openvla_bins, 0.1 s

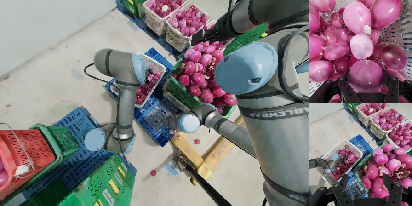R 217 -282 404, -14 -28 95, 98 -17 10, 88. L -116 -261 1059, -6 20 98, 69 71 -10, 78. Camera 1381, 7 -20 -98

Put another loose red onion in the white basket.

128 128 128 128 128 128 255 128 128 128 128 128 128 109
